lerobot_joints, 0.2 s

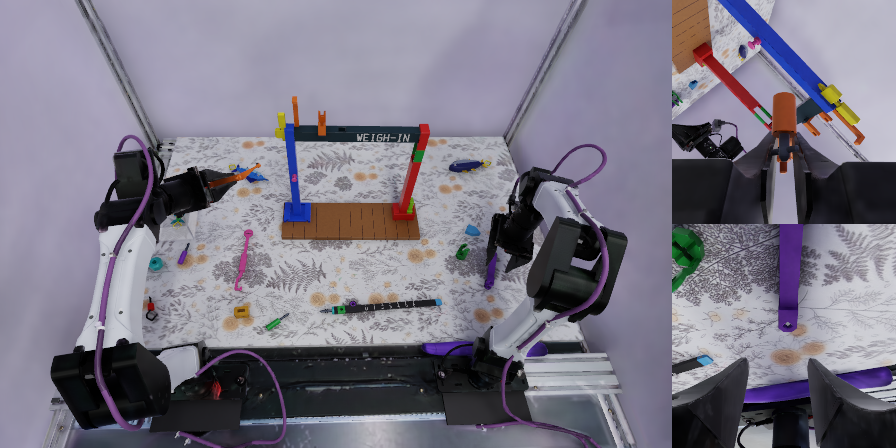R joints -20 95 68 -62 -1 3, 243 -388 86, 2 1 -100, -38 -92 -2, 46. L joints 9 65 63 -38 33 -101, 327 234 299, 73 -45 -52, 67 26 70, 12. Camera -199 42 899, 57 -4 -82, -3 -100 2
{"right_j1.pos": -19.8, "right_j2.pos": 94.9, "right_j3.pos": 67.9, "right_j4.pos": -62.4, "right_j5.pos": -1.2, "right_j6.pos": 2.9, "right_grip.pos": 53, "left_j1.pos": 8.7, "left_j2.pos": 65.1, "left_j3.pos": 63.5, "left_j4.pos": -37.8, "left_j5.pos": 33.2, "left_j6.pos": -101.0, "left_grip.pos": 14}

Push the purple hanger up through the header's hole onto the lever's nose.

{"right_j1.pos": -20.0, "right_j2.pos": 98.0, "right_j3.pos": 66.4, "right_j4.pos": -63.2, "right_j5.pos": -0.1, "right_j6.pos": 2.6, "right_grip.pos": 52, "left_j1.pos": 8.7, "left_j2.pos": 65.1, "left_j3.pos": 63.5, "left_j4.pos": -37.8, "left_j5.pos": 33.2, "left_j6.pos": -101.0, "left_grip.pos": 0}
